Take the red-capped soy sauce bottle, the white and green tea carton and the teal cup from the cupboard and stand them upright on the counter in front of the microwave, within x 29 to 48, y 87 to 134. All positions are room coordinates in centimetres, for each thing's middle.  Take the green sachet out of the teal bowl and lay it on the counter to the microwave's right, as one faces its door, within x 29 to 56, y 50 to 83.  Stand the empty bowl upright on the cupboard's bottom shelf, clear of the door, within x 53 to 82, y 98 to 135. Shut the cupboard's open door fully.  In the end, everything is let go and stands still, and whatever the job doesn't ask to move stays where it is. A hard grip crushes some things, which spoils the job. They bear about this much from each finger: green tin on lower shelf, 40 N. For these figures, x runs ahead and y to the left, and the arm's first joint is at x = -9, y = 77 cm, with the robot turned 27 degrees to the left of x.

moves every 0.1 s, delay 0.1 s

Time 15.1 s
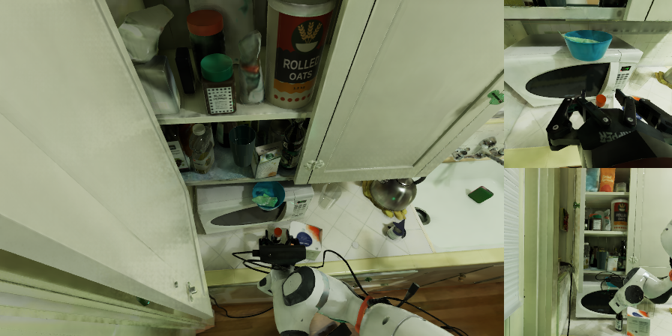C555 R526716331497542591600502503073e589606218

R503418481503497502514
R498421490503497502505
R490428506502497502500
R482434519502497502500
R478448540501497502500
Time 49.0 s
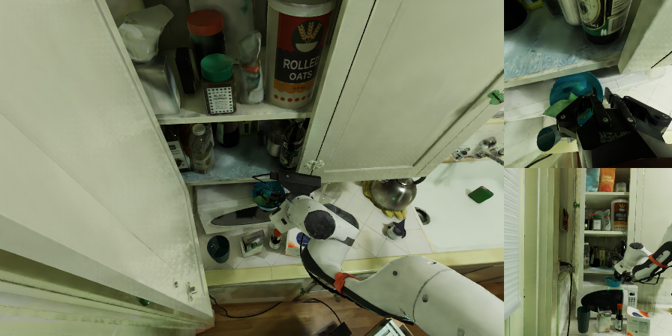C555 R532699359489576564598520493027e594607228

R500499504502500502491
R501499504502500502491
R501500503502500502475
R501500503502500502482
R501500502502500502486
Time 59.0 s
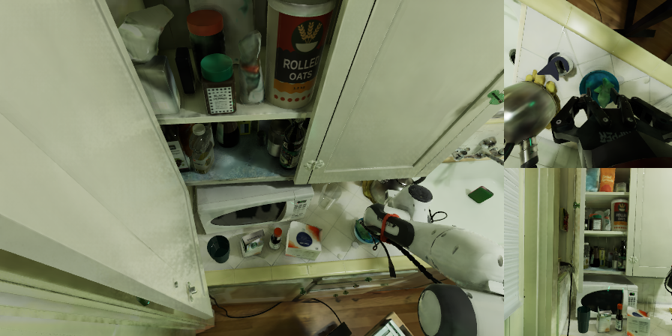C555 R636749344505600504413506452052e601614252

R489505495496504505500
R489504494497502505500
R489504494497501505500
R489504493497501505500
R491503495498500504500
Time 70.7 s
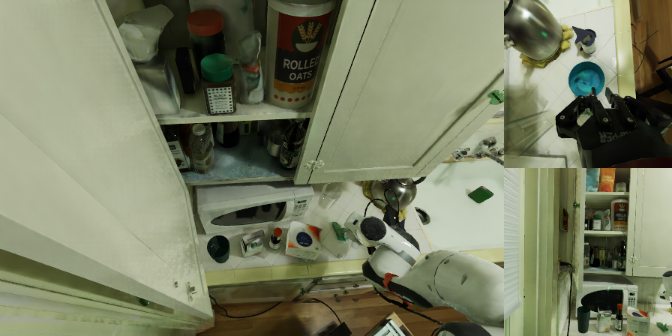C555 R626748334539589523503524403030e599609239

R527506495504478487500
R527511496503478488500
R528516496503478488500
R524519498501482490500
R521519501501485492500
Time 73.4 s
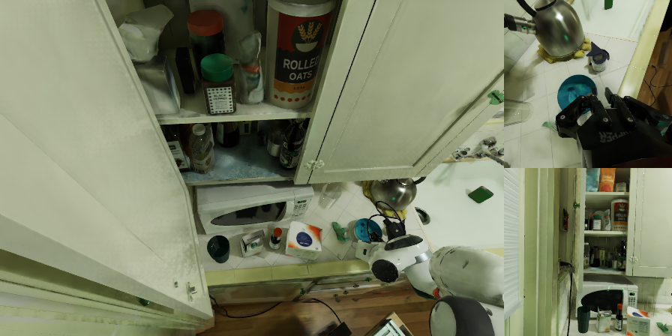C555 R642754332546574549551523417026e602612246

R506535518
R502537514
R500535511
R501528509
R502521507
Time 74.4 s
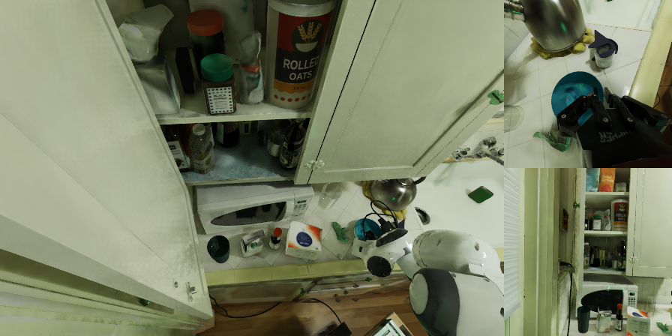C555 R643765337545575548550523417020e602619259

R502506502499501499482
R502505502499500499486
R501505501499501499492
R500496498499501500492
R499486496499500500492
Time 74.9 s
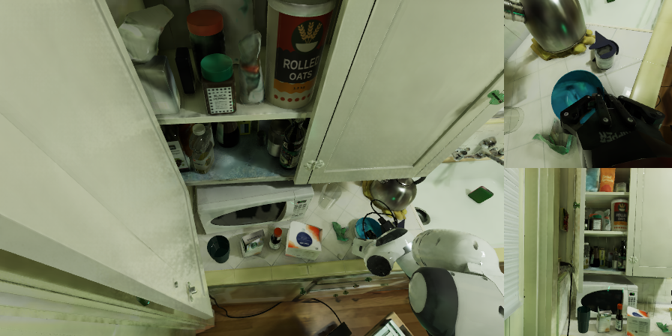C555 R643765338546574548550523417008e602619259

R498476493
R496465490
R495466490
R493472489
R493480489
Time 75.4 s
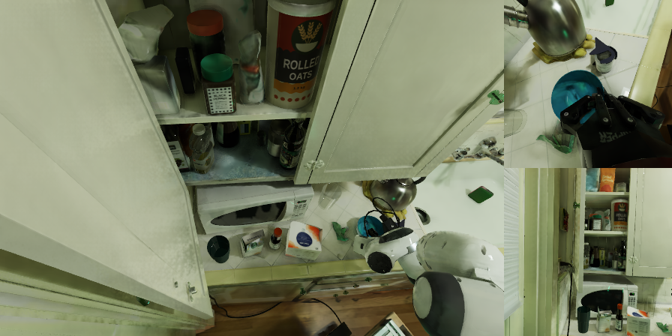C555 R644761338547574547550522416008e602617256

R493486489
R494489490
R494489491
R495489493
R497491495
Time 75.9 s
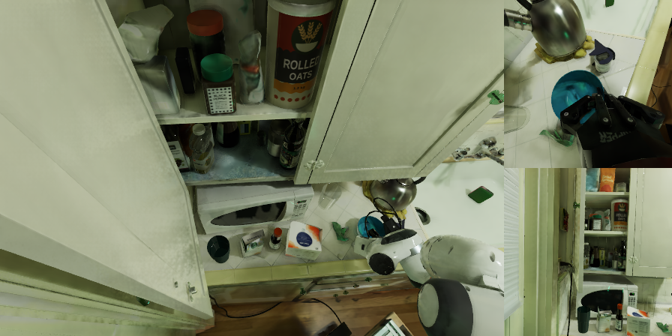C555 R643758337546575548550522416008e602615253

R499494497
R500498499
hold
R501503502
R501503502
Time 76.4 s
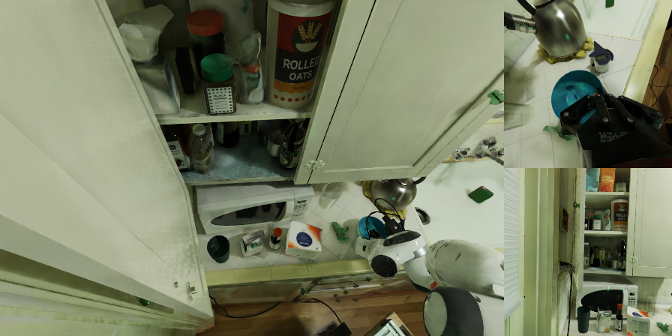C555 R642756335546575548550523417008e602613250

R501503502
R501503502
R501503502
R501503502
R501503502
R501503502
R501502502
R501501503
R500501503
R500500502
hold
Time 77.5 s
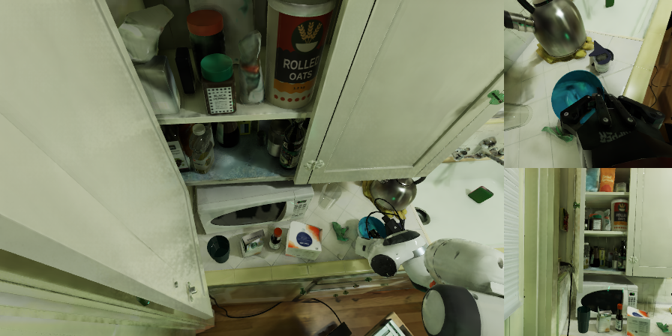C555 R643756336546575548551522417008e602614250

hold
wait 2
R491485497
R482470493
R472450488
R466433481
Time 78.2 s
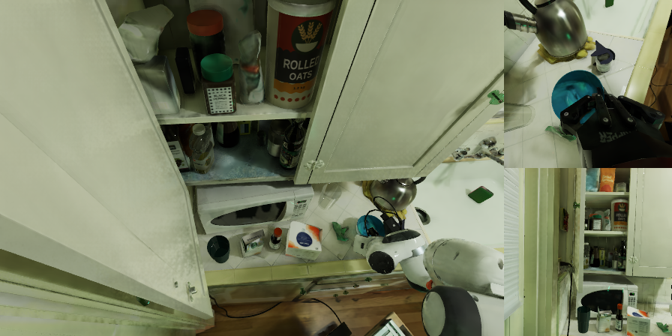C555 R640754337546575547549522416008e602613247

R463423473
R464420468
R464421463
R464424461500499497492
R462428462500498497492
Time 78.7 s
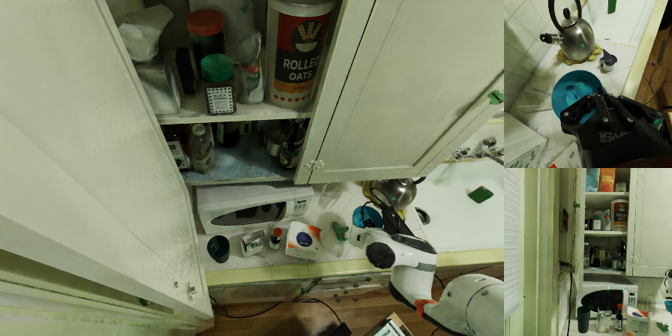C555 R626728335545576548549524416008e602606220

R461431464500497497492
R457437469500495497492
R453442474499493498492
R448449481499490498492
R445455487499487498492
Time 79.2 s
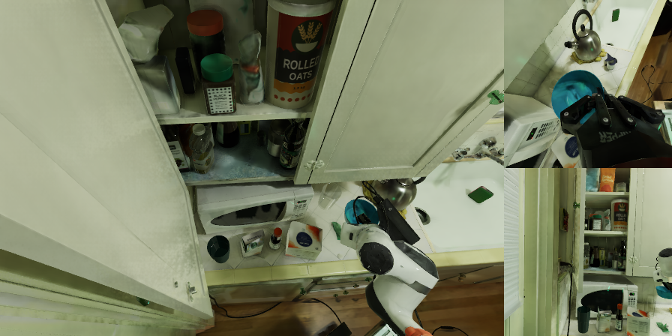C555 R608703330542575551554525419008e605609192

R442462496499484498492
R440466503499482497492
R439471509498481497492
R438473512498481497492
R437475515498480497492
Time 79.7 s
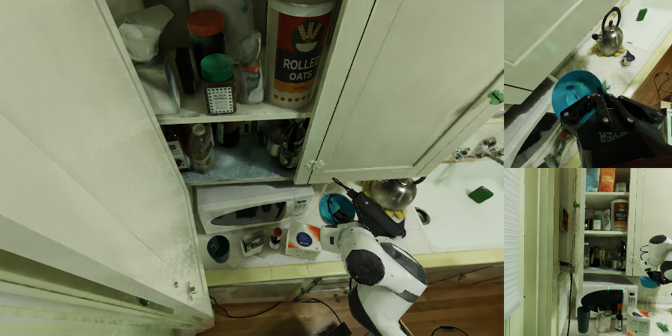C555 R585690330531574560569526433008e611612187

R435476518498480497493
R433478521498480497492
R432478523498479497492
R431479525498479498492
R431479526498479498492
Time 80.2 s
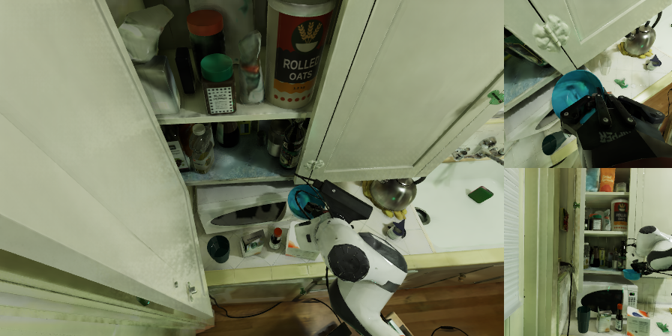C555 R556678336512574566586525456008e612609196

R432481531499481498492
R434483536499482498492
R437487545499485498492
R439490552499487498492
R444494561499491498492
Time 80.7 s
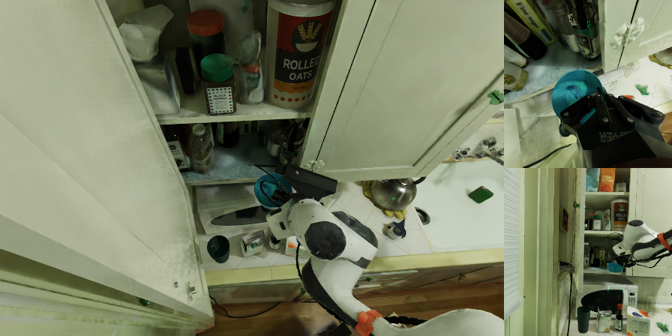C555 R531670345496574567594525478008e605606210

R448498567499494497492
R453502573499496497492
R455504576500498497492
R459508574
R462511570
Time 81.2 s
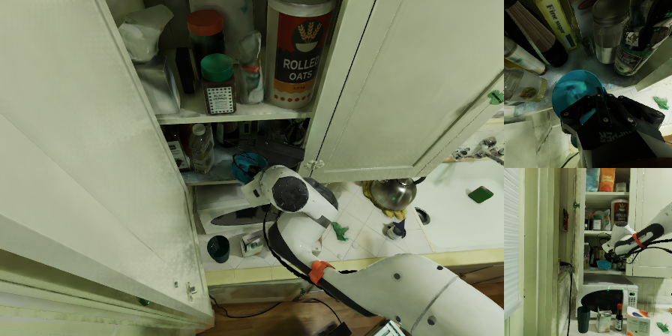C555 R513669367492575566596524484008e588607229

R473516554
R483519541
R492515527
R498509517
R502504510
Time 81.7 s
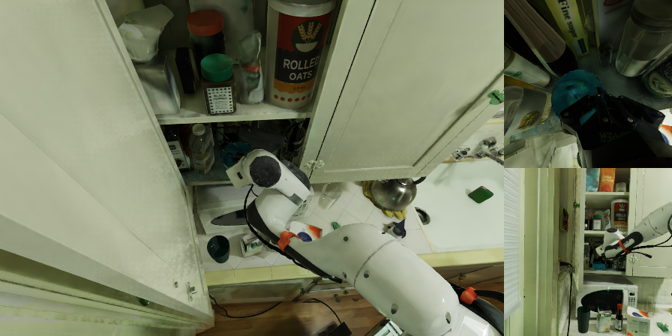C555 R504674382493574566596523484008e576613243

R503504506
R504505505
R504505504
R504504504499500499521
R504504504499500499521
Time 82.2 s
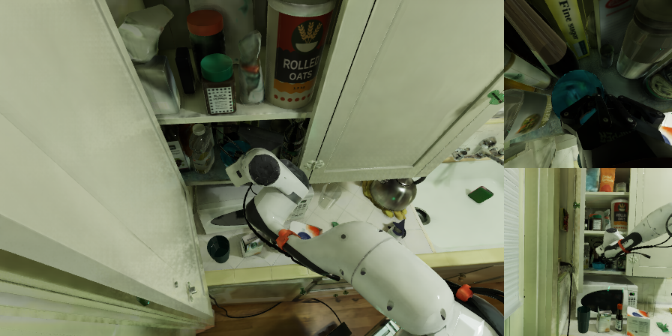C555 R503674383493574567596523485009e575614244

R503504503499500499520
R501502501499500500510
hold
R499497499
R499497498
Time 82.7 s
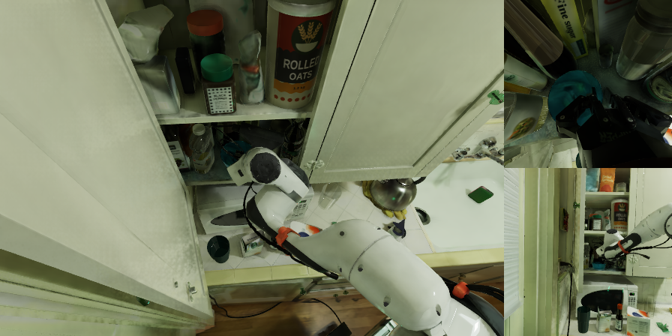C555 R504676385493575566596523484029e575615245

R500498498
R500500498
R500500498
R500500498
R500500498
R501500498
R501500498
R502500498
R502500498
R502500499
R505485494
R508471489
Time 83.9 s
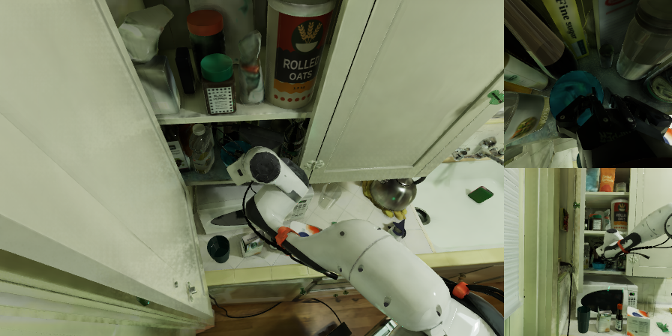C555 R504676385493575566596523484029e574615245

R512463473502498499500
R515460458503497499500
R519471439504494497490
R522483425505493496490
R523494416506492496488
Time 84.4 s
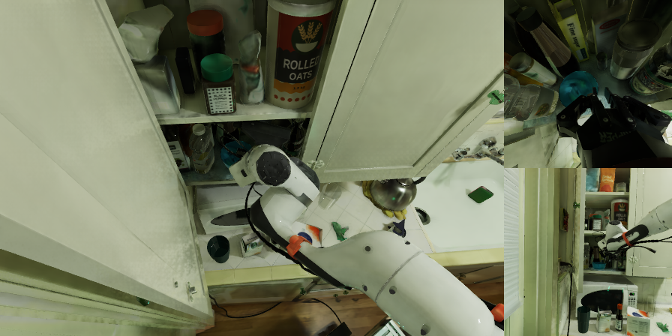C555 R507662375491573568597522488023e582610236

R522499411507492497494
R518501410508491498492
R513502410508491499500
R508504410508491499495
R504505412508491499500
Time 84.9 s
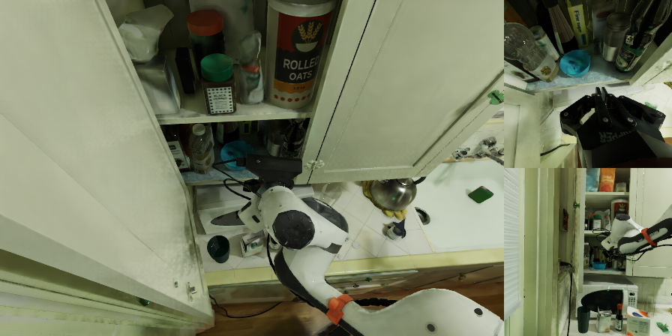C555 R511659346489569572599516500010e599606215

R499506414508491499500
R497506416508491500500
R496506417508492499500
R497506419508492499500
R497505420508493499500
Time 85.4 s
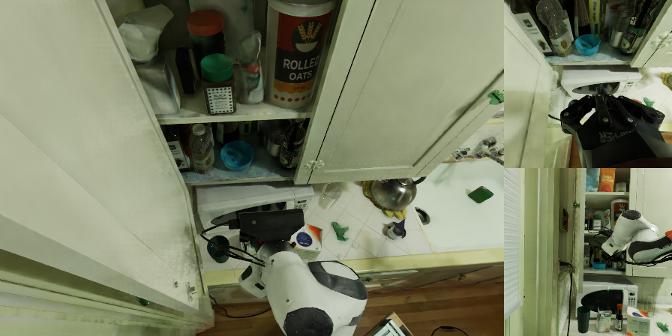C555 R508660318482564575598512513007e612609198

R497504422508493499500
R497503423508493500500
R496503423508493500500
R495503424508493500495
R494504424507492500495
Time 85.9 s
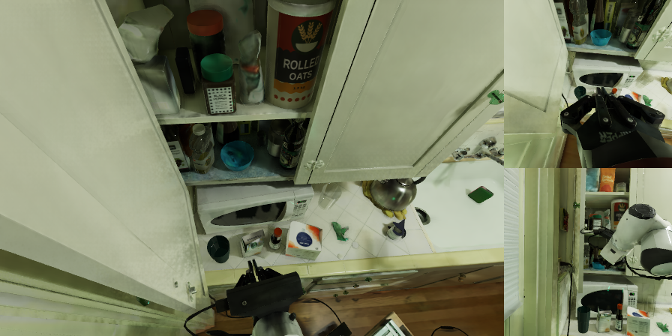C555 R503661286476557579596504526007e626617186

R489504426506493501495
R483504428505493501500
R470504436504495502500
R458503443502496502500
R442501457500498502500
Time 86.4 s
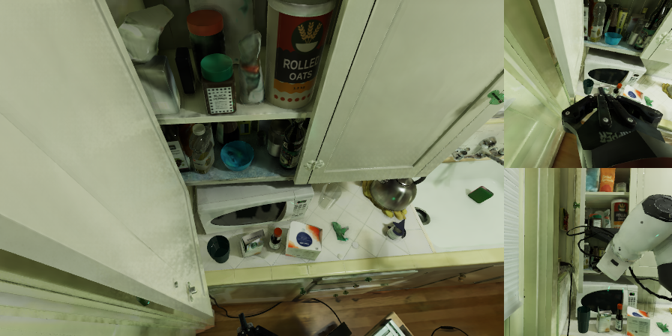C555 R496662258469550581593498536001e632621183

R429501468
R420501485497500502500
R416502499496501502500
R429501522497502502500
R443500539497502502500
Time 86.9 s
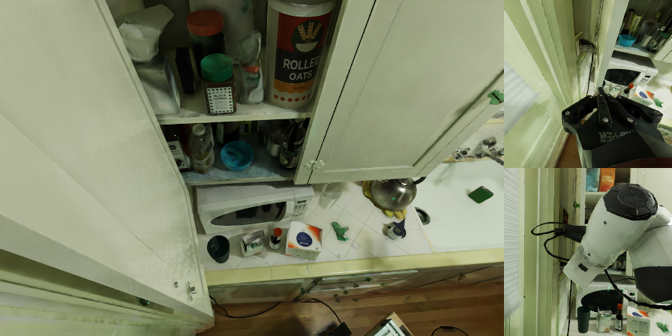C555 R476663246467549581592497539001e616614185

R458499548498501503500
R467497548499500504500
R476497532500499504500
R482496517500499504500
R485496505500498505500
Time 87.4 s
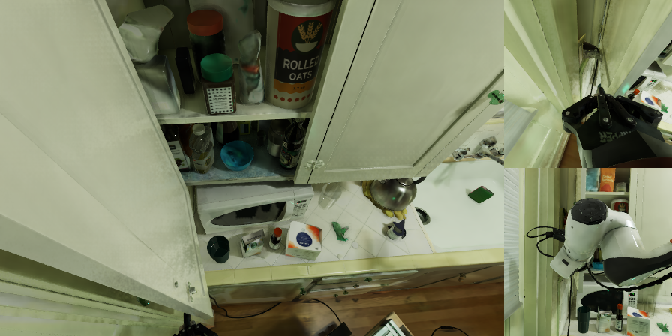C555 R466664261471551581593496536001e601609193

R488494501500498505500
R489494501501498505500
R490495502501498505500
R491497502500499504500
R494500502
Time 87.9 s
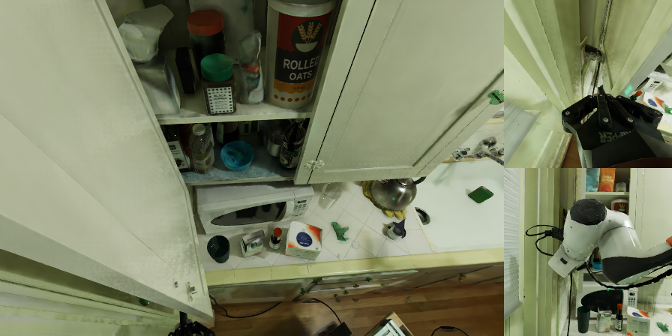C555 R463662262469550581593498537001e600608194

R496501501
R498501500
hold
hold
hold
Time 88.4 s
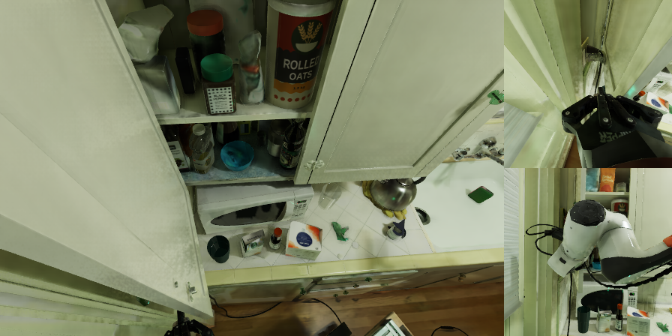C555 R462663262468550580593500537001e599608195

hold
hold
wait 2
R511499505
R521499509
R533500513
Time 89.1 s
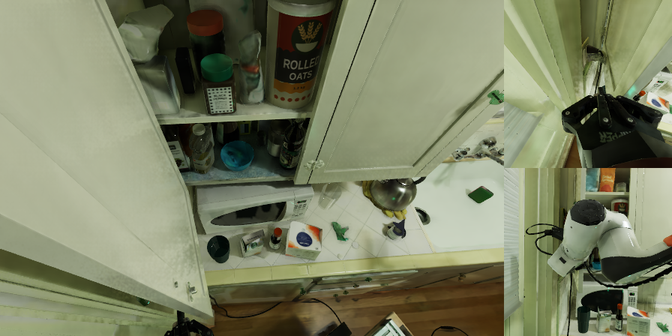C555 R462662263468550580593501537001e600608195

R542500514
R558500519501501498500
R571500525501503498500
R578500532501505499500
R581500535500507499500
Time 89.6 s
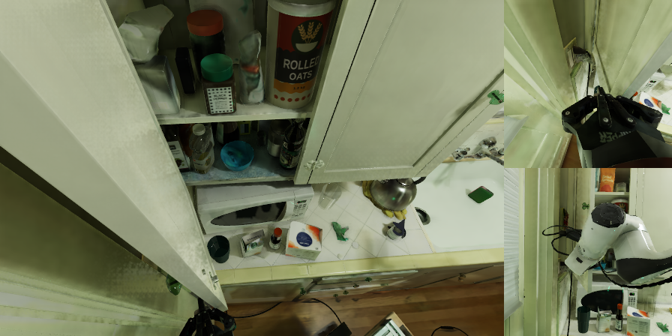C555 R476662270469550581594501535001e610610192

R579502537500507499500
R575503536499507499500
R569504537499506500500
R565504540499506500500
R559503543500506499500
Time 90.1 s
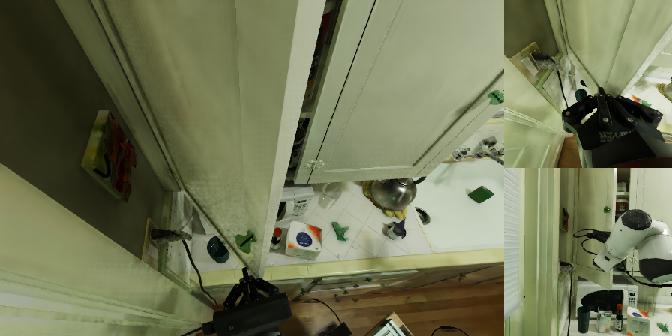C555 R501662286479550584597501524001e623615186

R556502547501506499500
R550502548502506499500
R546502548502505499500
R540502546501505498500
R535502545501505498500
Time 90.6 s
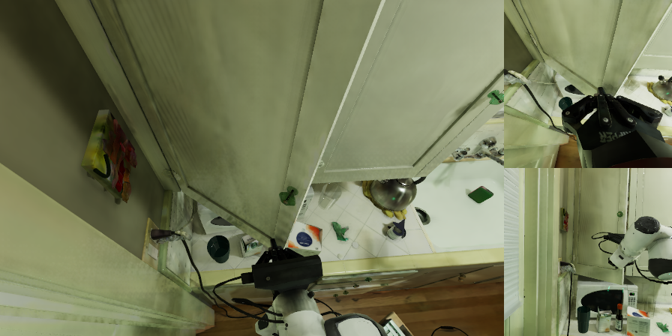C555 R519662304486550585599502515001e624617184

R528502544500504498500
R523502544500503498500
R518501544500503498500
R515500544
R511499542500502499500
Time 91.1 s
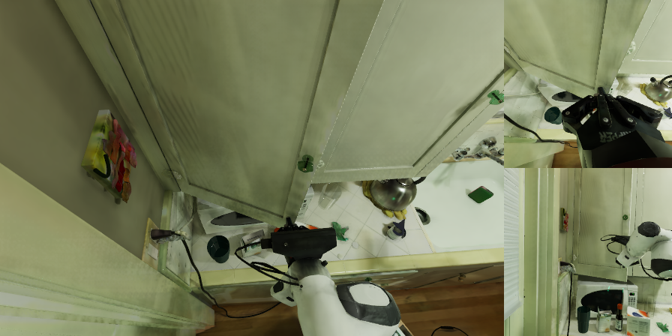C555 R530663320492550586600501509001e620615185

R509499541
R506499538
R505499535
R504499533
R503499532
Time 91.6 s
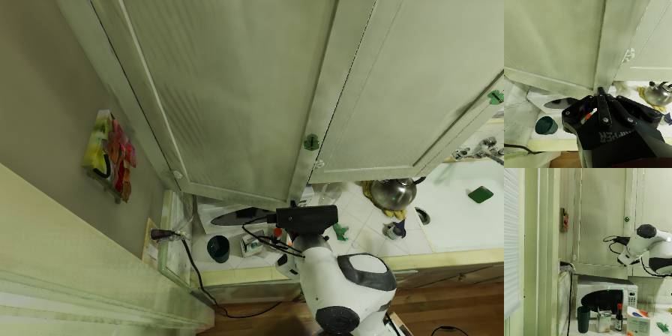C555 R534663333494550586600500507001e613611192

R503499531
R503499531
R502499530
R502498529
R501498527
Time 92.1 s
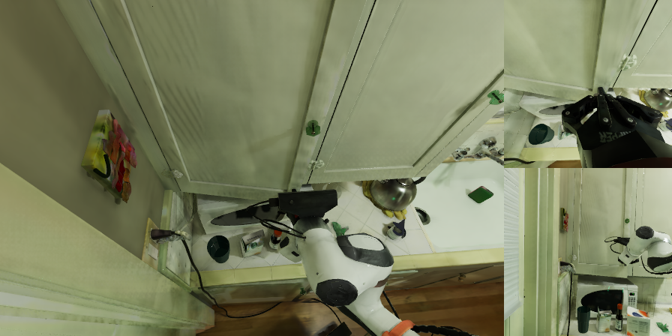C555 R536663343494550586600500507001e609608199

R500498526
R499498524
R498498524
R498498523
R498498522
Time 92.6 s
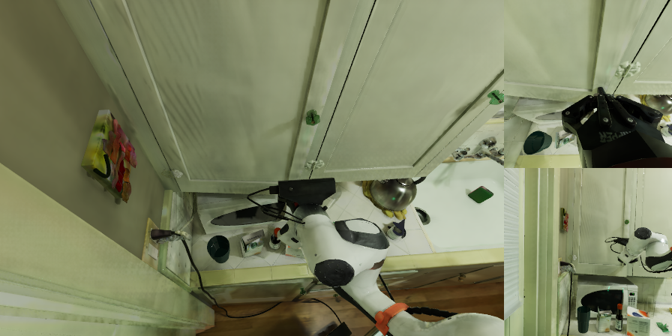C555 R536663350494550586600499507001e605607204

R498498521
R497497521
R497497521
R497497520
R498497516
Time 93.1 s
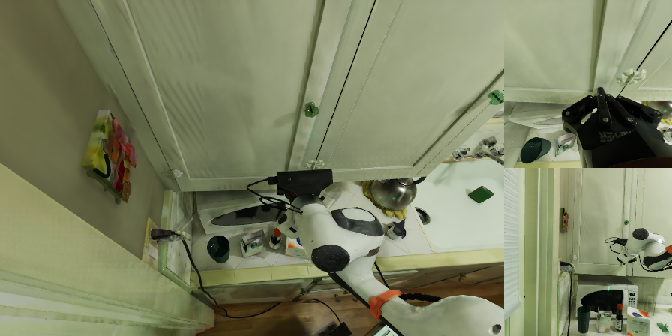C555 R536663357495550586600500506001e602606210

R498498511
R499497507
R499497505
R500497494501499500524
R500497482501499500524
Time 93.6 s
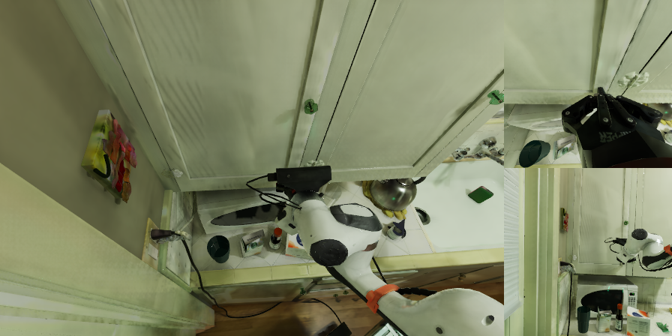C555 R535663359495551586600500506002e601606211

R502497469501499501540
R504497456500500501536
R507497451500500501540
R509497450500501500537
R509499461500502501528
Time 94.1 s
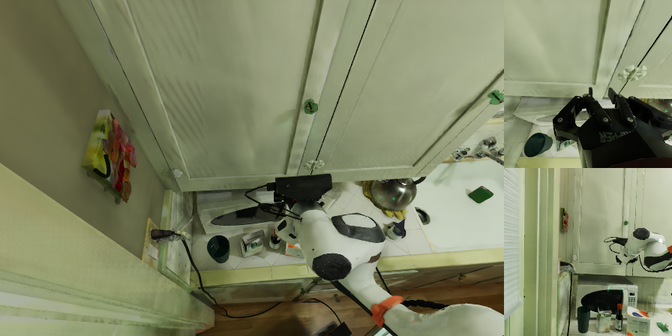C555 R534663351493550586600499509048e604606207

R509500472499502501518
R508502481499502501508
R506502487
R505502490
R504502491
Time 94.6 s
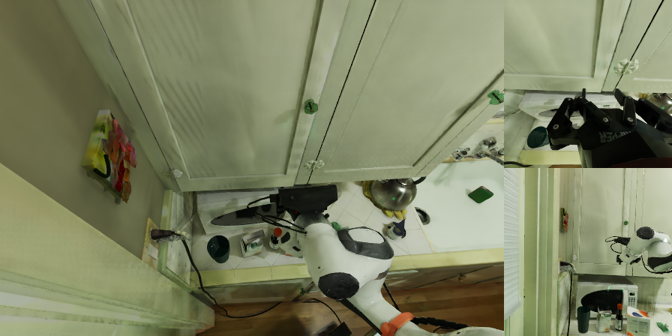C555 R535662345493549587600500509071e608608200

R504501492
R503500493
R503499496
R502499499
hold
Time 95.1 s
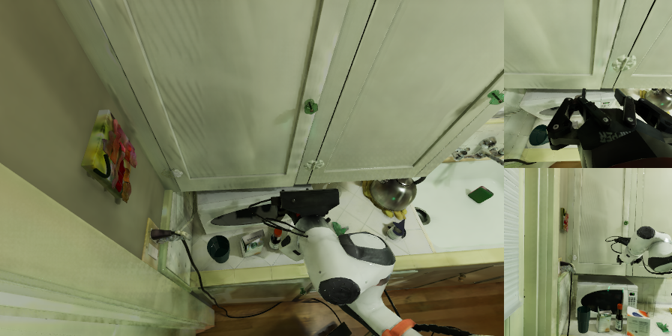C555 R536663342493550586600501507071e609608198

R501500502
R500500502
R500500502
R499500502
R499500502
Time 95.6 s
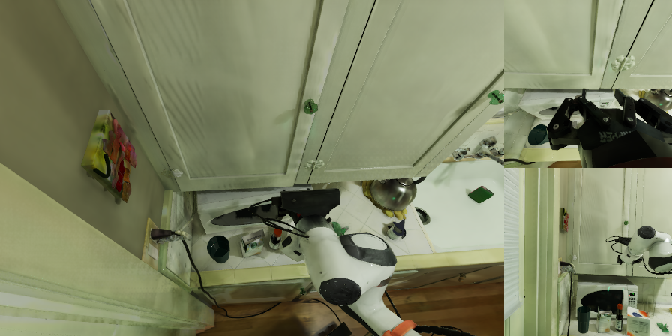C555 R537662342494550586600500507071e609608198

R498500501
R498500501
R498500501
R499500502
R499500502
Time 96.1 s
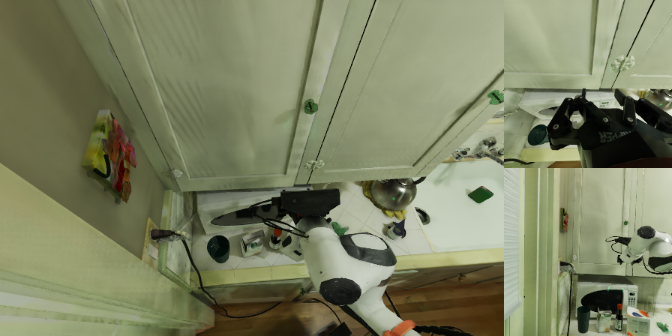C555 R537662342494550586600500507071e609608197

R499500502
R499500502
R499500502
R498500502
R498500501
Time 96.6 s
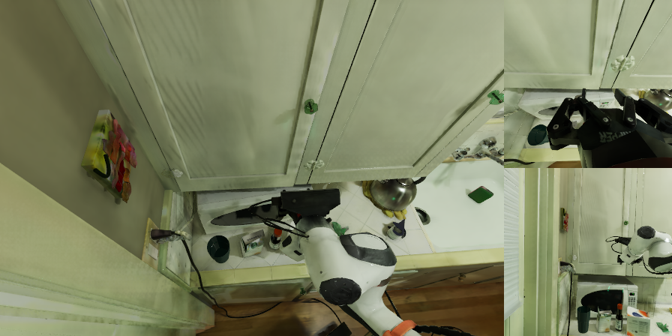C555 R537662342494550586600500507071e609608198

R498500501
R498499501
R499499501
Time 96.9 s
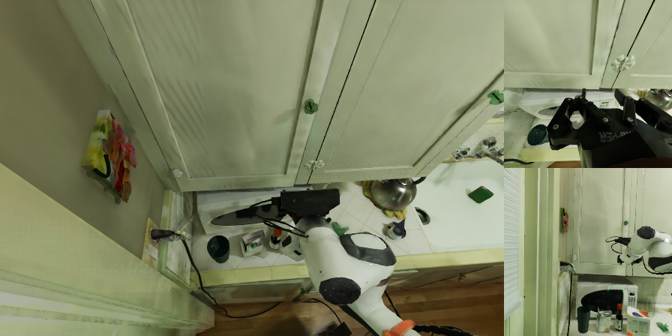C555 R537663342494550586600500507071e609608198

done
